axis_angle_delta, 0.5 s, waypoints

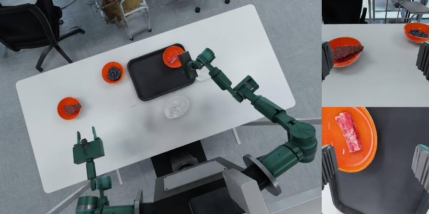R 570 -190 142, 33 3 -94, -94 -11 -33, 72. L 362 469 218, 93 -1 -36, -1 -100 0, 80. Camera 247 59 1296, 10 -3 -99, -32 -95 0

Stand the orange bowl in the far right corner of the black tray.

done
